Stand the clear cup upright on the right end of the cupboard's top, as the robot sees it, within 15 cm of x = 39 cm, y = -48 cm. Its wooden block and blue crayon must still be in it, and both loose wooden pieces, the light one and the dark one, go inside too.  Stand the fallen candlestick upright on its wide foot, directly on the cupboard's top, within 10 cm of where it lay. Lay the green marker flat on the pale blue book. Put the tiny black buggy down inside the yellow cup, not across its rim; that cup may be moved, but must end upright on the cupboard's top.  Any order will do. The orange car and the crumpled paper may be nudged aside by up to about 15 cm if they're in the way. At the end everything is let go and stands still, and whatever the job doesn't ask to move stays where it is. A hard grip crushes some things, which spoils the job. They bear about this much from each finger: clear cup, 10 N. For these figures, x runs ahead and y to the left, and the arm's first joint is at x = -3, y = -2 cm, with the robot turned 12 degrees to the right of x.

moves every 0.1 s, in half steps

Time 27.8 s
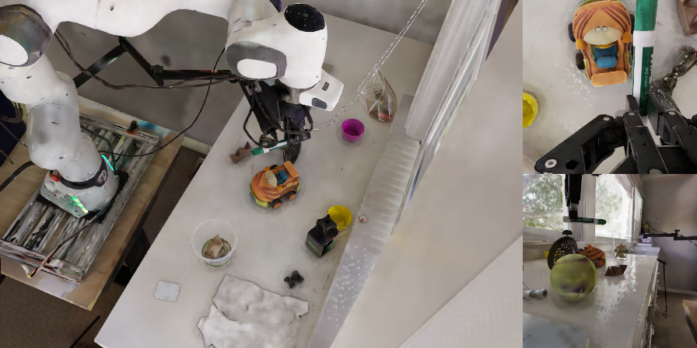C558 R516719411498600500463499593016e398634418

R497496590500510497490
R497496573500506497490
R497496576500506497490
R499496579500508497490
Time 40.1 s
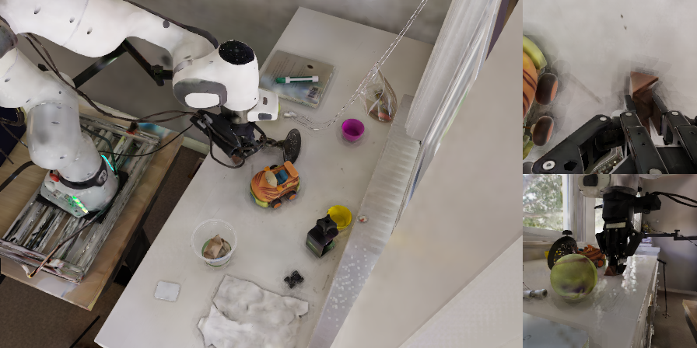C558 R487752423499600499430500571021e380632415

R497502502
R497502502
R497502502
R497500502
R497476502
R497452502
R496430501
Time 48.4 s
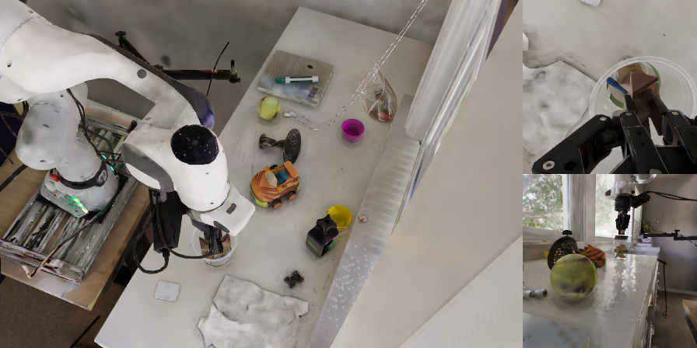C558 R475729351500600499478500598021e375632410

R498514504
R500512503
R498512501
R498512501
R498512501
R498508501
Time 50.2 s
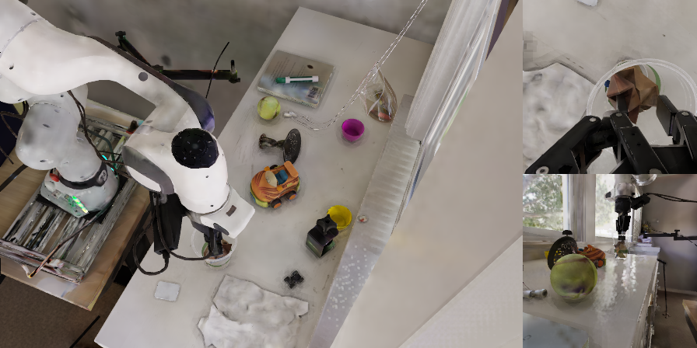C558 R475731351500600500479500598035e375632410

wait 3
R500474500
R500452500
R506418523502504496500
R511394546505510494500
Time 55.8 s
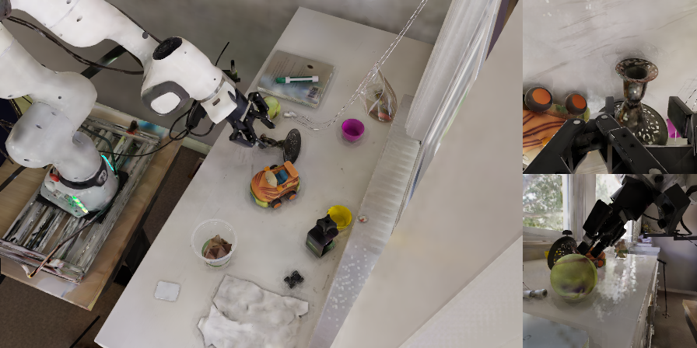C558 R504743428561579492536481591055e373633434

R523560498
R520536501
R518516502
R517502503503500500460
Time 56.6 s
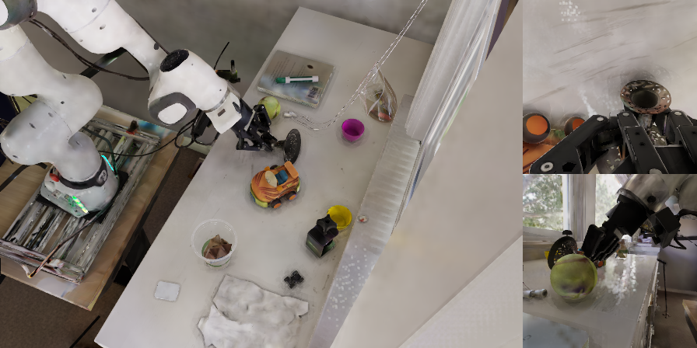C558 R506749428561579493536480591025e382633435

R508496501500500500475
R506496501500500500475
R504496499500500500475
hold
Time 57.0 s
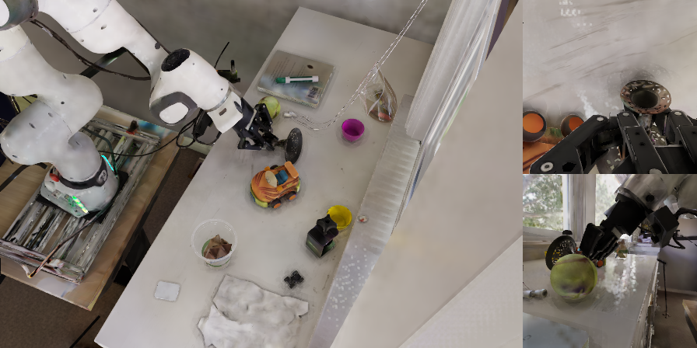C558 R507749428561579493536480591025e383633435

hold
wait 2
R493488497
R490474500
R481442501
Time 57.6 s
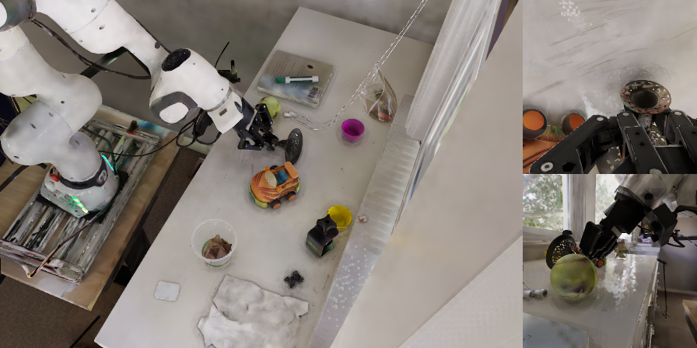C558 R507748428560579494537479590025e381633434

R472412505
R469408507
R467416509
R470444506
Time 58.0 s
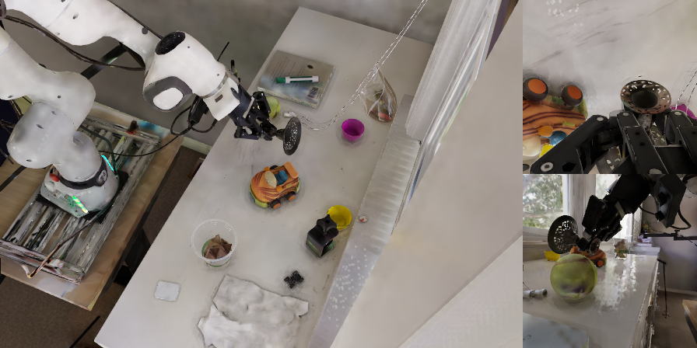C558 R505736428561579493537479590025e369633433

R475472503
R480492499
R483504500
R483506500
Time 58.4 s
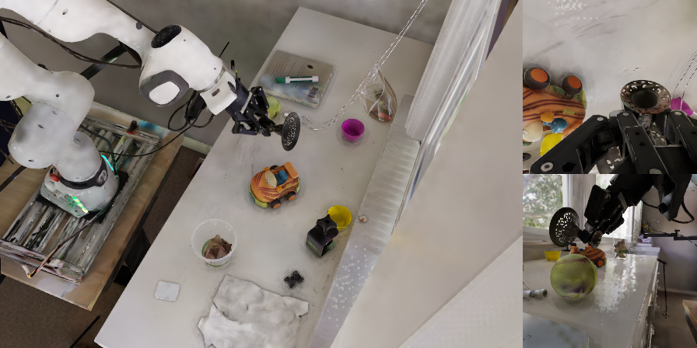C558 R504734428561579492537480591025e365634433

R484506502
R487502502
R490498502
R493496500
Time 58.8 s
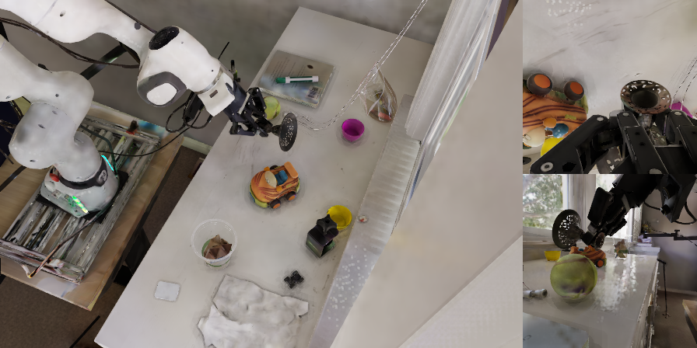C558 R502734429561579493536480591025e364634433

R497496500
hold
hold
hold
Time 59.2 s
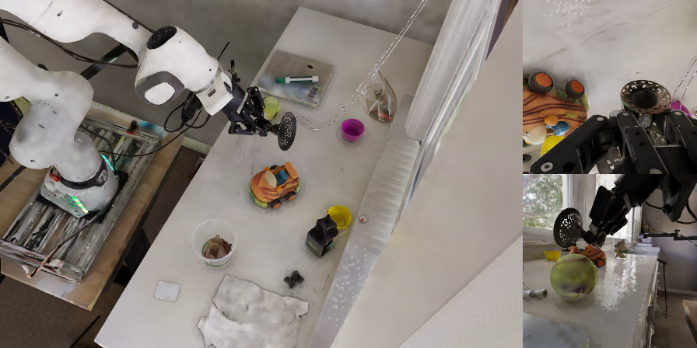C558 R502734429561579493536480591025e363634433

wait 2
R502502499502506506490
R502502499505512511490
R503498500508518514490
R510492503509524516490
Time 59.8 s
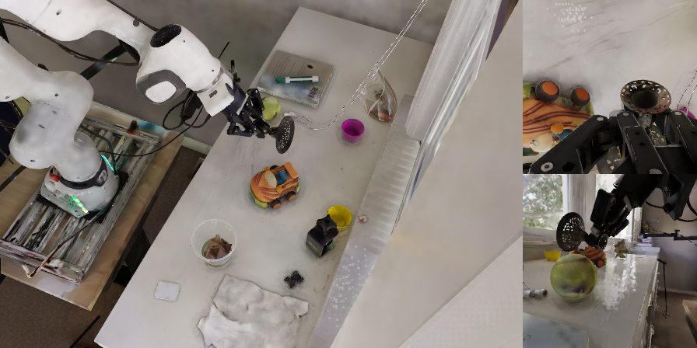C558 R500735428556582492541481589025e362634433

R511490505514532520490
R511490505517538525490
R512490504520542528490
R514490502521544529490
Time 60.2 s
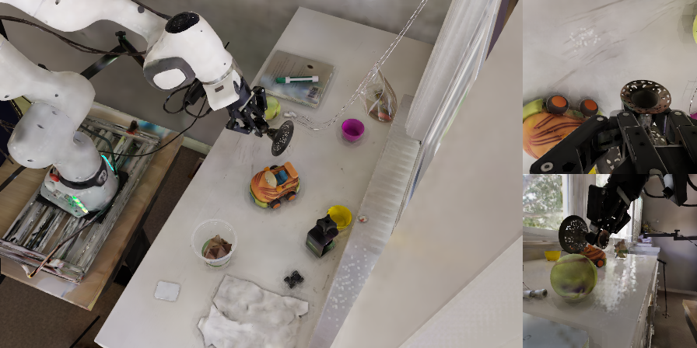C558 R499734429543590491557481580025e363634435

R517494503522546528490
R520498503525546529490
R521502505528546526490
R522504504530546528490
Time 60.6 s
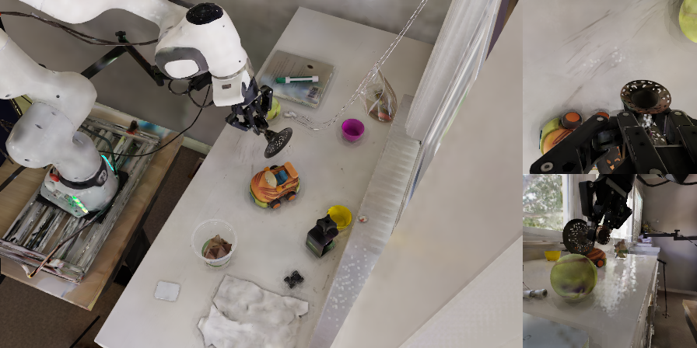C558 R498733429529596495574481565025e367634435

R522504504531546527490
R522502504533546526490
R524502503534546525490
R523502501533546523490
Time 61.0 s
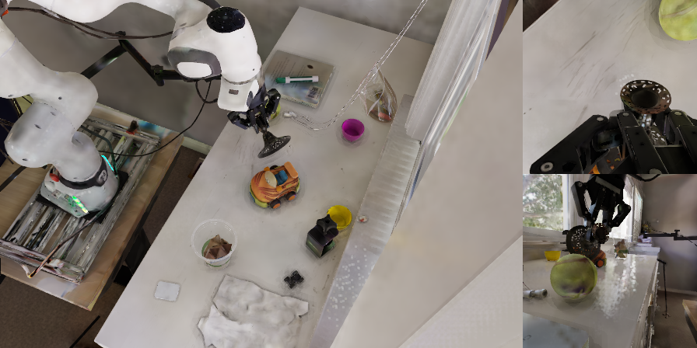C558 R498733430517598506587482546025e373633432

R522502499535546522490
R520502498535546522490
R520502498537546521490
R519502496538546520490
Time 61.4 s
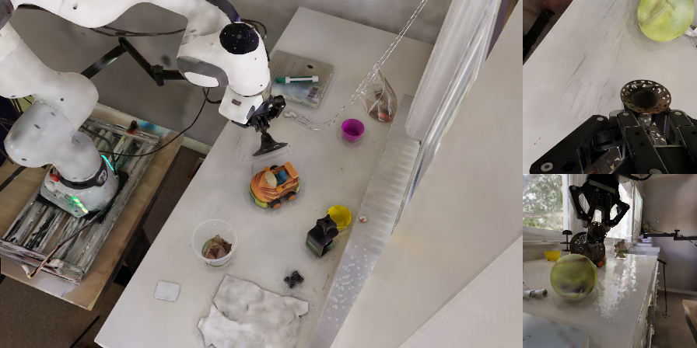C558 R499733431511597521595484525025e378632429

R519502496539546517490
R517502496539546517490
R517502496539546514490
R517502496539546514490
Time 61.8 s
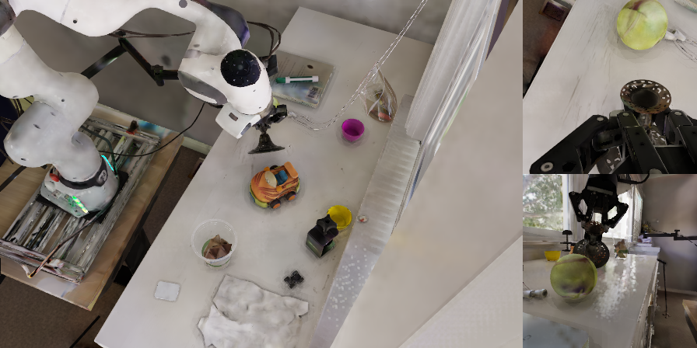C558 R500733432512591539599486503025e381632427

R515504494540546511490
R511506492540546511490
R506510491539546510490
R503512490539546507490
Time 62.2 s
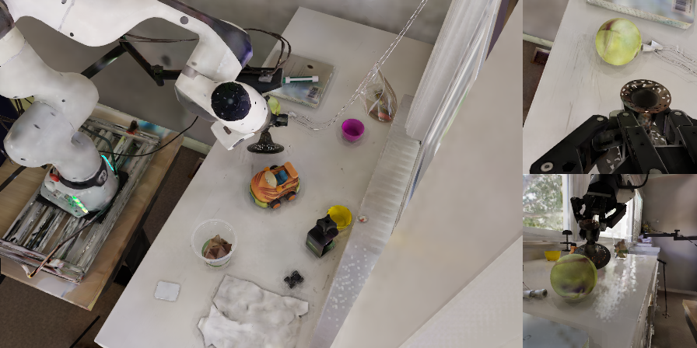C558 R502732433520581555598489482025e382632425

R500514490538544505490
R499514488538544502490
R498514487538542498490
R497514485535542495490
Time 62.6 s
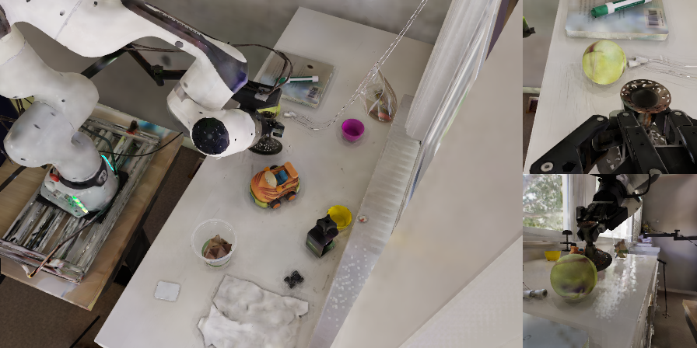C558 R503732434532567567592494461025e381632424

R495516486533542491490
R495516486532542490490
R492520486531542488490
R491522487531542488490
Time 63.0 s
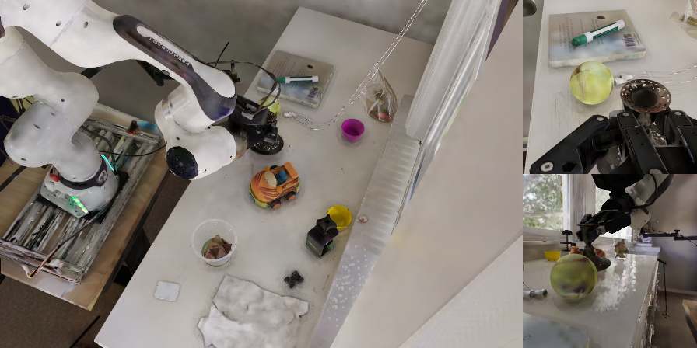C558 R504731434550549571583496444025e380631424

R491528487530542486490
R491532487527540486490
R488536486519530492490
R488536489513522498490
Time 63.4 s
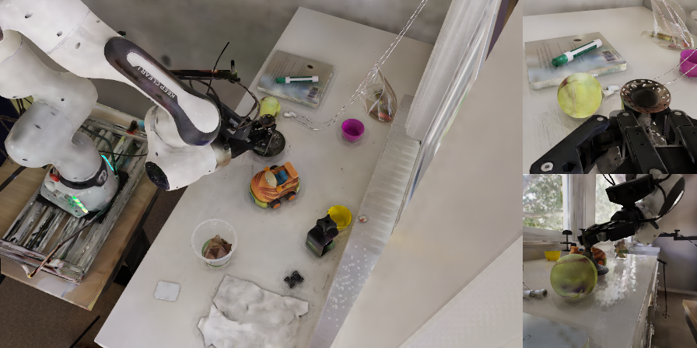C558 R504734434567534566571497430025e379631423

R489532491508514501490
R493526493507508503490
R494524495506506505490
R494524495506504505539
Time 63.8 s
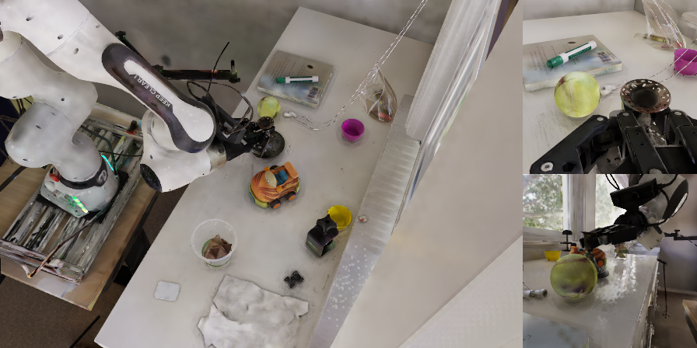C558 R504735433570531564568496427025e379631423

R495524496505504507539
R495524496503502508539
R495524496503502508530
R494524495503502508520
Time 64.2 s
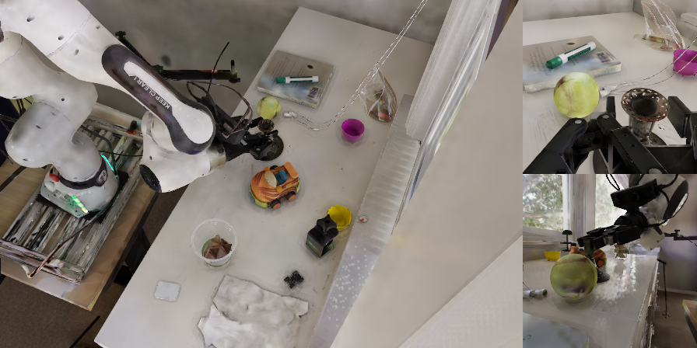C558 R504735433571531564568497427058e379631423

R494522495503502508511
R495518496503502508500
R497512500
R498504501
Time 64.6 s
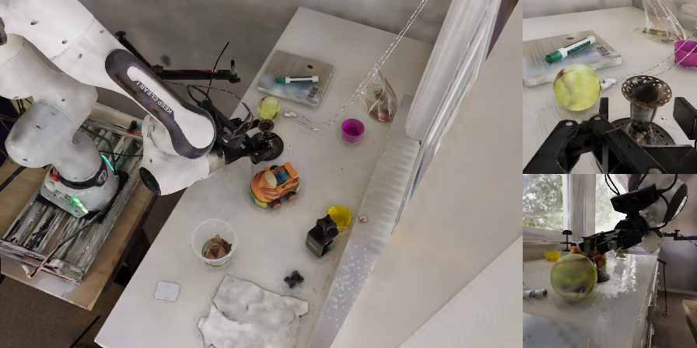C558 R503738433570532564567499426064e381631422

hold
hold
hold
hold
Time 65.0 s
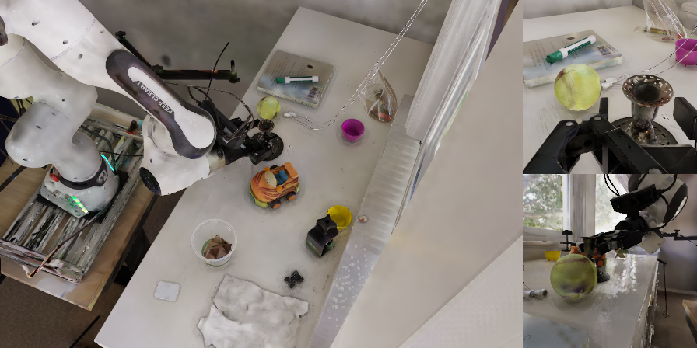C558 R503738433570532564567500426064e381631422

hold
hold
hold
hold
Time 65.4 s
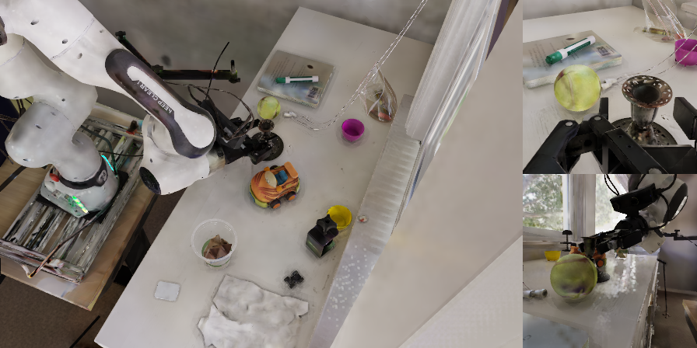C558 R503738433570532564567500426064e381631422

hold
hold
hold
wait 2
R482498485
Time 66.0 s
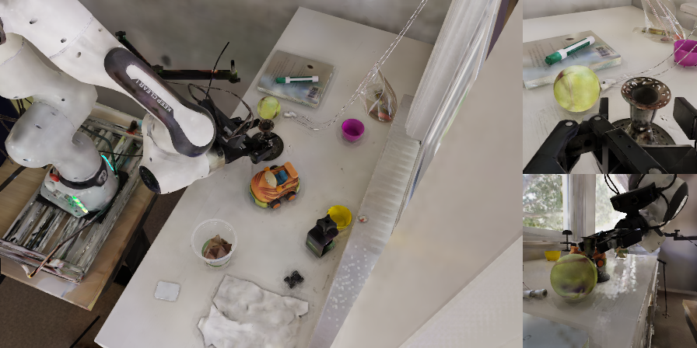C558 R503737433570532564567500426064e380631422

R468494471
R447488452
R431482436
R418478433
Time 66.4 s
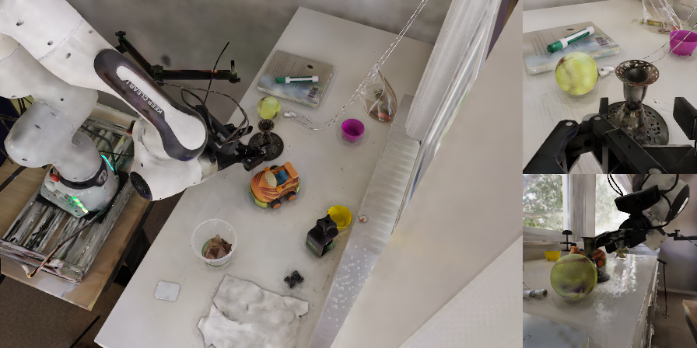C558 R497738426569535563567500426064e376632423

R433478454504500495500
R431482458505500494500
R427488459507500495500
R418492450507500495500
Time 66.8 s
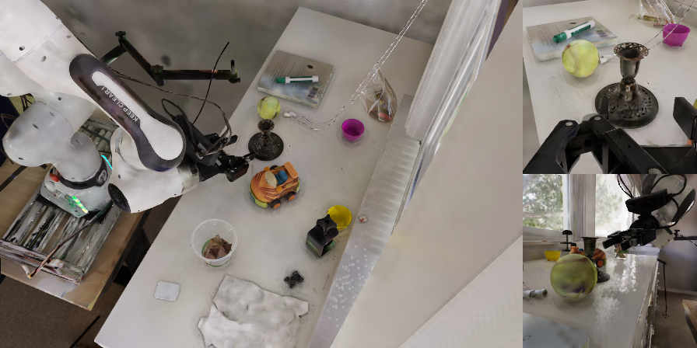C558 R488737418569535563567499426064e369632425

R435492460507502495500
R434492458507502495523
R431492458505500497523
R424492451505500497520
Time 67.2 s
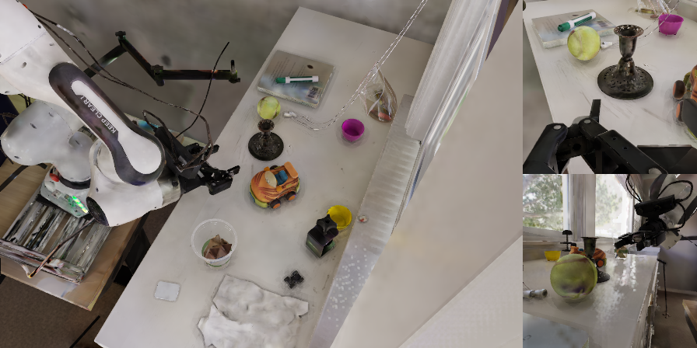C558 R479737410570536562567500426082e366633426

R438490461505500494510
R438490458505502494500
R438492453505500494500
R432492442505500494500
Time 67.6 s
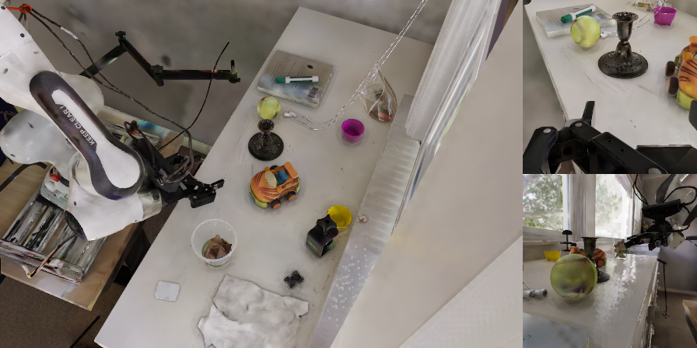C558 R470738402570536562566500425088e364633427

R446490455505500494500
R453490447504500492500
R455492439503500493500
R451494424503498493500
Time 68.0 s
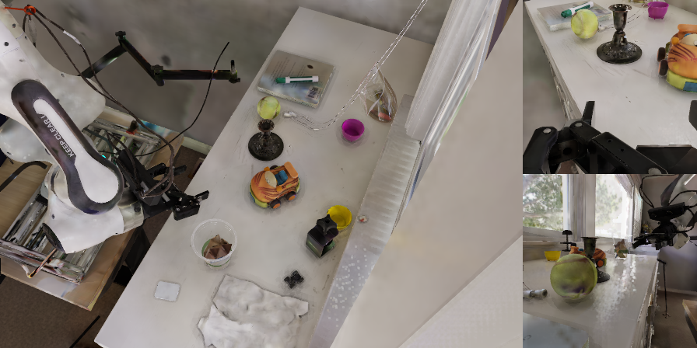C558 R462738394571536561565501424088e363633427

R462496436503498493500
R465498429504498492500
R467502425503496493500
R462504414503496493500
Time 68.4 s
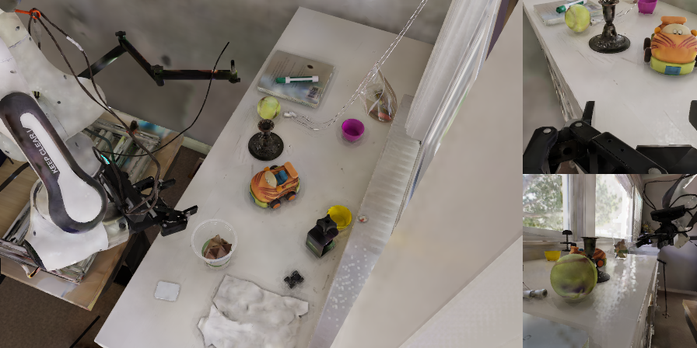C558 R457737384572536560564501423088e366633423

R469504429503496493500
R471504425504496492500
R472506419503496490500
R472506408501496492500
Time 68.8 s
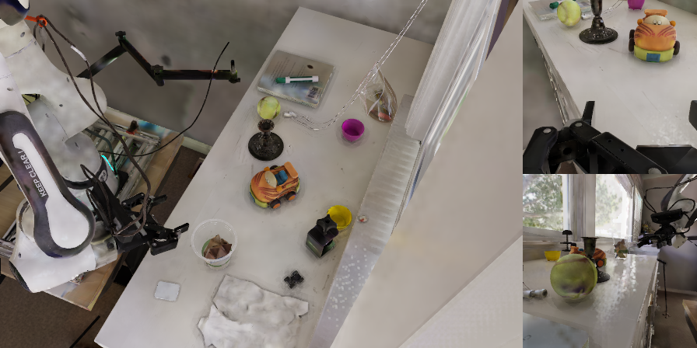C558 R453738373572536559563501422088e371632416

R476506424501494492500
R486508422503494493500
R497510416503494493500
R502510406503496493500
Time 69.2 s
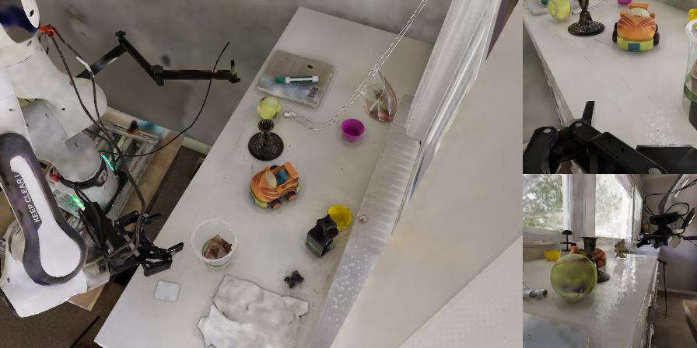C558 R452739362572537559563501422088e378633407

R503510424501496492500
R521512429501496492500
R537510437503498490500
R547508442502498489500
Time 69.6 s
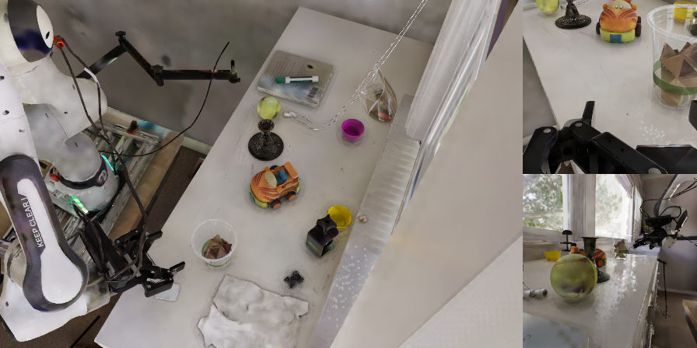C558 R454740352572538559563502422088e385634400

R549508451502498489500
R544508459502496489500
R531506471503496490500
R528504478503498490500
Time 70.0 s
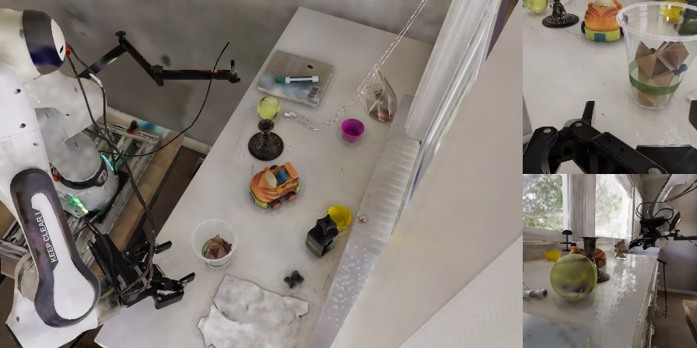C558 R459741347571538559563502422088e390636395

R526502482502498489500
R528500485502498489500
R527500486502498489500
R527500486503498490500
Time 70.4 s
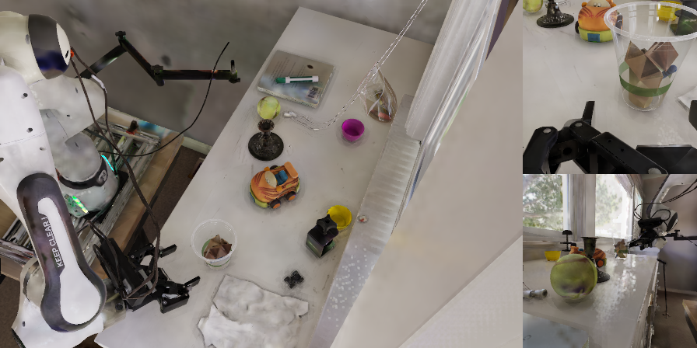C558 R462742346572538559563501422088e392637393

R527502486503498490500
R525502487503500490500
R519500489503500490500
R514500492503500490500
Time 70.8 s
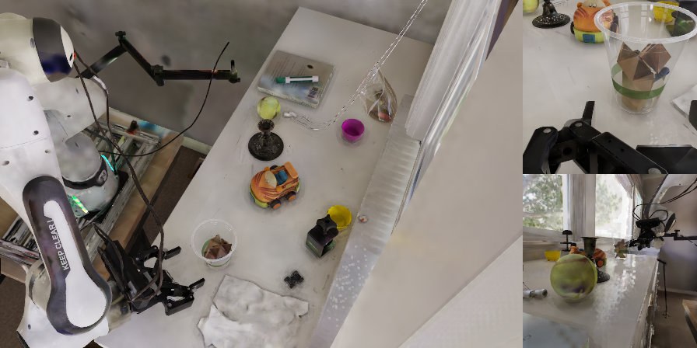C558 R464742345572537559563501423088e393638392

R510498493503500490500
R510498493503500490500
R510498493503500490500
R508498494503500490500
R507500495503498493500
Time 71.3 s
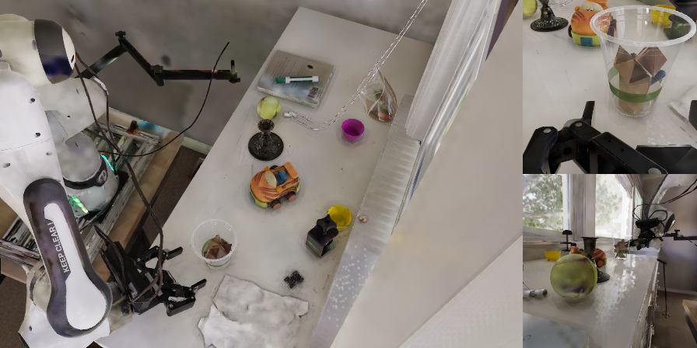C558 R465742345572535559563501422088e394638392

R502502496
R499502496
R498500497
R496498498
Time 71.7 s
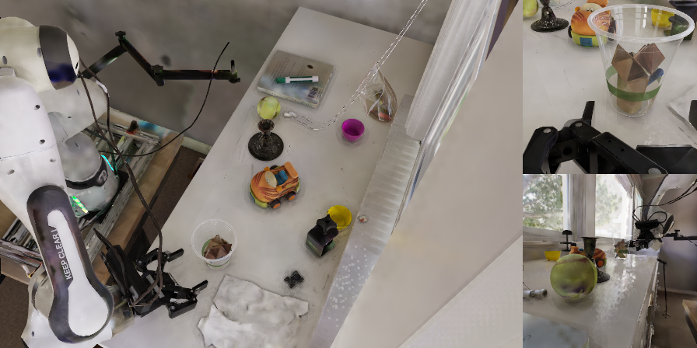C558 R465742344572534560564500423088e396639390

R497496500
R498496501
hold
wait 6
R511500512
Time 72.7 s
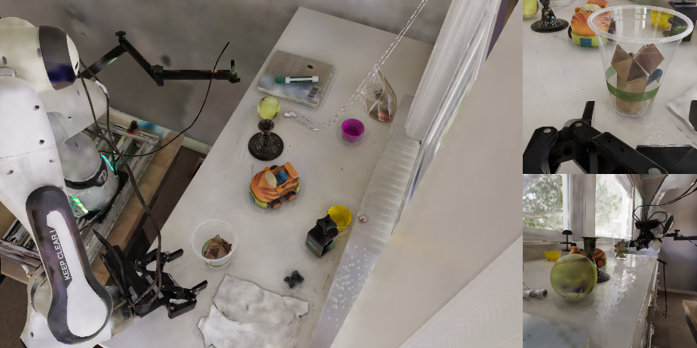C558 R465742344573534560564500423088e396639390

R525502522
R536504531
R541506534
R532508529
